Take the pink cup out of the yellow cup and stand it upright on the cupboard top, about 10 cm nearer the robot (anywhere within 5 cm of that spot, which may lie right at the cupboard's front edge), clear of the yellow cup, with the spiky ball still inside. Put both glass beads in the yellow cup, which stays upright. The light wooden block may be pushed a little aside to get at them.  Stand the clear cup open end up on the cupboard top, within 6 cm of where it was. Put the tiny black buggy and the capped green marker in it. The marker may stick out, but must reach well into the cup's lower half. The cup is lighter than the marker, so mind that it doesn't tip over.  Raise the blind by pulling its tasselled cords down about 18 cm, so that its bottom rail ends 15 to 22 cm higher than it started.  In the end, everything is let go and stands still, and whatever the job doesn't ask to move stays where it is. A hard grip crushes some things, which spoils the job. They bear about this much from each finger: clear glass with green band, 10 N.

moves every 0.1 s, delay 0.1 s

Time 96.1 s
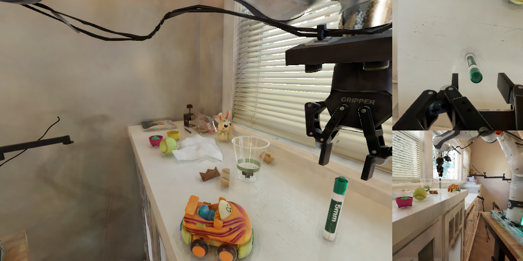C516 R562537315498600497446501584053e444463305

R504512505503498498500
R503512504503498498500
R502512504503498498500
R502514504503498498500
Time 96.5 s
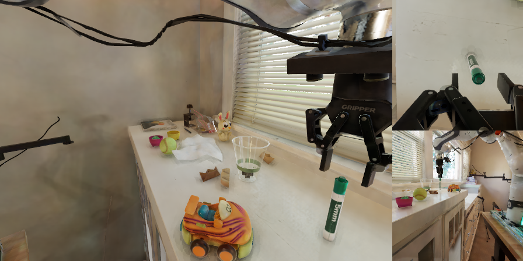C516 R563540315498600497446501584053e445463305

R501514504503498498500
R501512504503498498500
R501508504503498498500
R501506504503498498500
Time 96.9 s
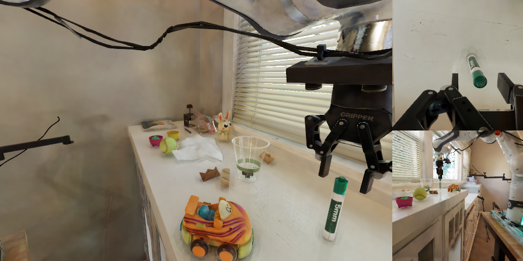C516 R563543315498600497446501584053e445464305

R502504504503498498500
R502504504503498498500
R502504504503498498500
R500503503503499498500
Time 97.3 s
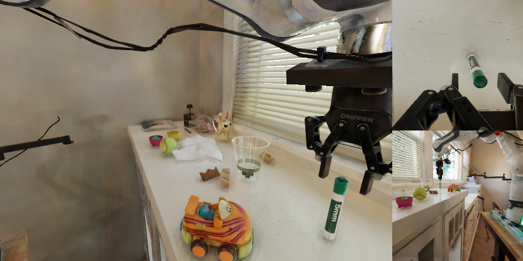C516 R563543316498600498446501584053e445464305

R499502502
R498500502
R497497502
R497496502
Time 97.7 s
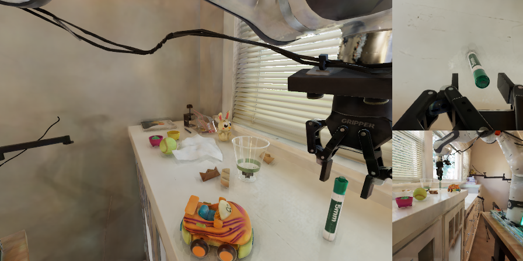C516 R564545316500600500445500584053e445464305

R497496501
R498498500
hold
hold
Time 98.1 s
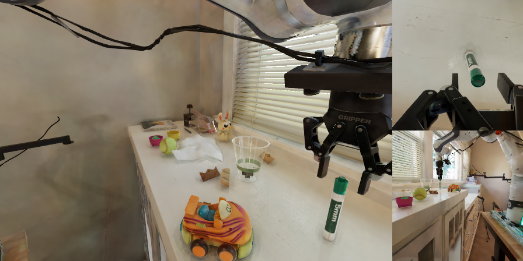C516 R563544316500600500445500583053e444463305

hold
hold
hold
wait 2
R501500500500500500460
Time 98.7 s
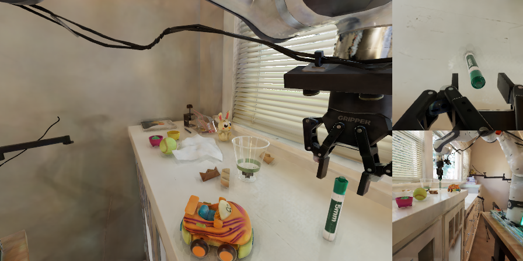C516 R563544316500600500445500583053e444463305

R501500500500500500460
R501500500500500500460
R501500500500500500460
R501500500500500500469
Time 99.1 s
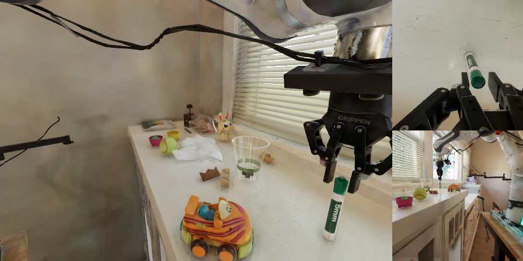C516 R563544316500600500445500583026e444463305

R501500500500500500479
R501500500500500500482
R501500500500500500483
R501500500500500500483
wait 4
R501478500
R501455500
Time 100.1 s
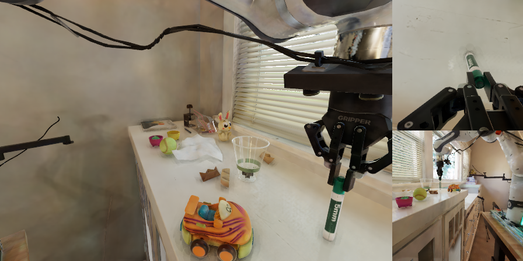C516 R563544316500600500445500583017e444463305

R500435500
R497422500
R490422508
R484426516501500500490
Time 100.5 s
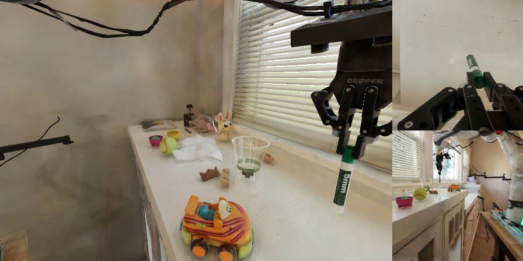C516 R564527317501600500445500583017e443462305

R477448527503501496490
R471467535505501493490
R465482539507501492490
R460494539507501491490
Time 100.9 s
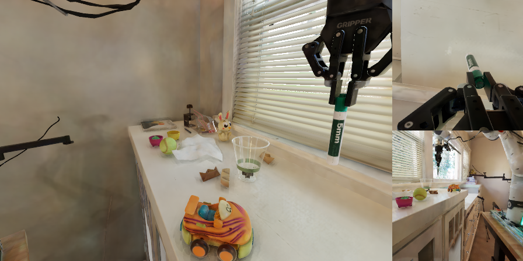C516 R561510324507600504444501583017e438458305

R455502538507502491490
R452506537507502491490
R459506524504502494490
R459506524504502494490
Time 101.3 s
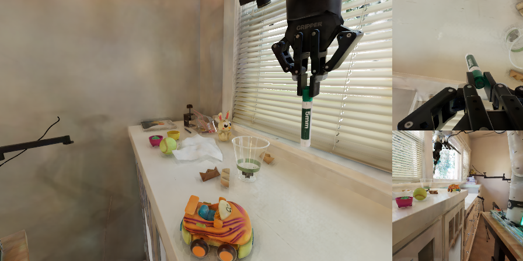C516 R554509337517598511444500583017e425451305

R460506526505502493490
R459506532506502491490
R465505524505501494490
R463505524505501493490
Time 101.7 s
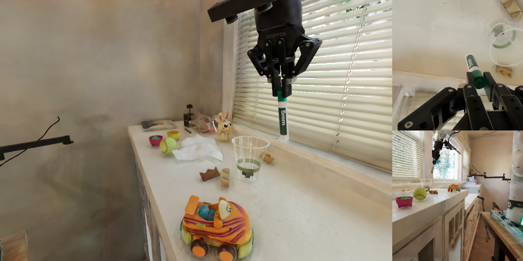C516 R546510346524596516444500583017e414446305

R463504526506502493490
R461504531506502491490
R467504523504502494490
R469512522504501494490
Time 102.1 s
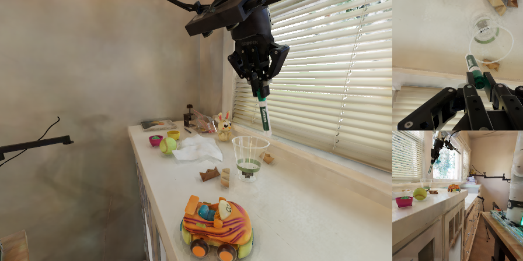C516 R539511355531593521444500583017e405444304

R472521522505501494490
R477523518504501494490
R483533513503501496490
R489538507
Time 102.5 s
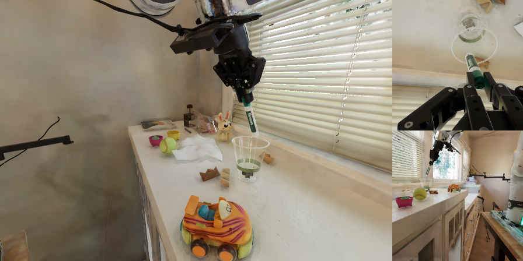C516 R533516362536590524444500583017e399443304

R493531503
R497532502
R499531503
R500530505
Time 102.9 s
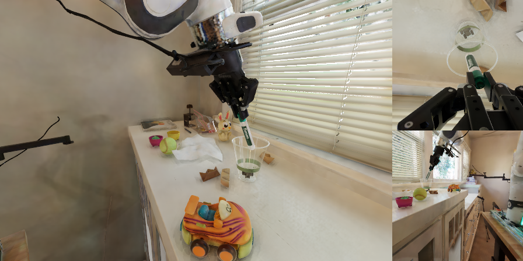C516 R532525362538589525445500583017e400443304

R500525505
R500521505
R500517505
R500515505
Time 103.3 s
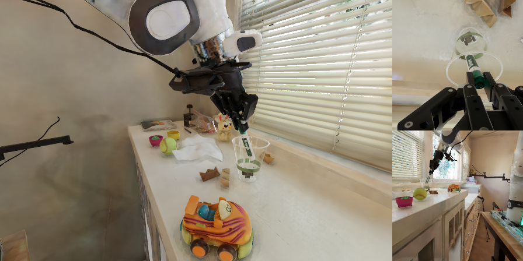C516 R533533363538589525445500584017e403444305

R499512504
R498511504
R498511504
R498511504
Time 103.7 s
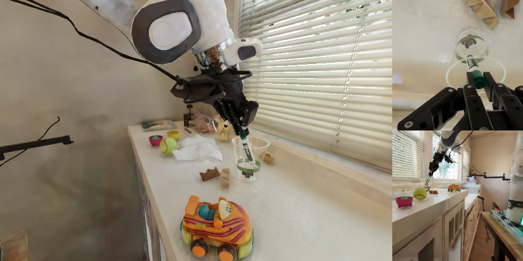C516 R534536363538589525446500584017e405444305

R498511504
R498510504
R498507504
R498505504
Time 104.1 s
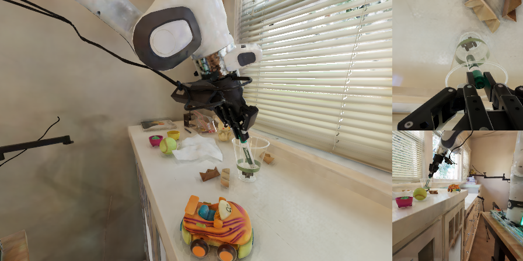C516 R534539363538589525446500584017e406444306

R498503503
R497502503
R497501503
R497501503
R497501503
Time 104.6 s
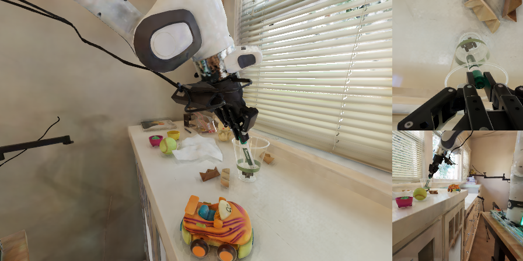C516 R534539364538589525446500584017e406445306

R498501501
hold
hold
hold
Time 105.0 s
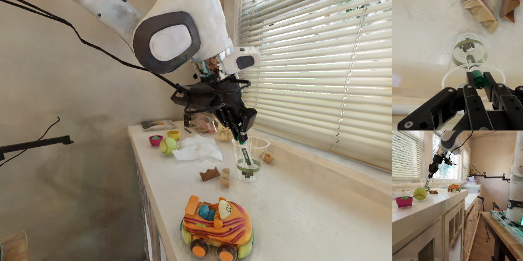C516 R533540364538589525445500583017e406445306

hold
R500499499500500500514
R500499499500500500512
R500499499500501500512
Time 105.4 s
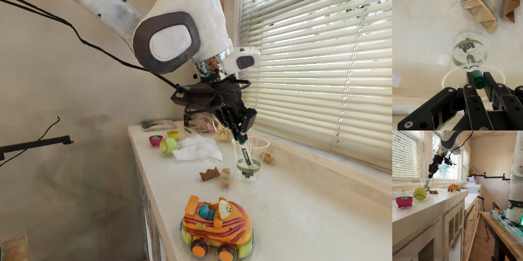C516 R533540364538589525445500583021e406444306

R500499499500501500505
R492477497500501500506
R485455494500501500506
R487438508501505497505
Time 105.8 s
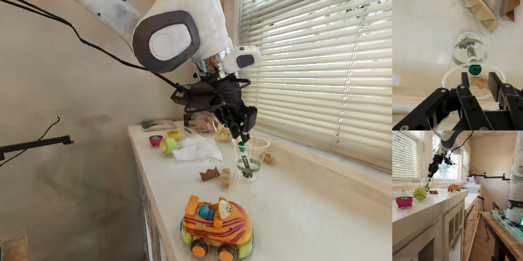C516 R533538364539589526445500583033e405444306

R490429522502508495500
R497430535503510494500
R502436543502511494500
R507440545502512494500
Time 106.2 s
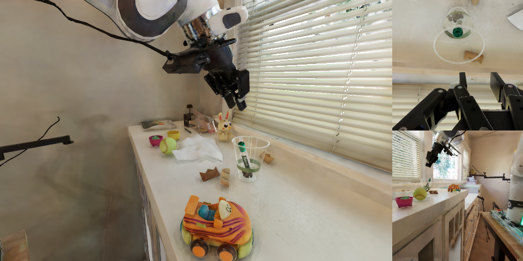C516 R531517371546584527449500586036e396443304

R512442545502513494500
R514442544502513494500
R517442544503514494500
R520442544503514493500
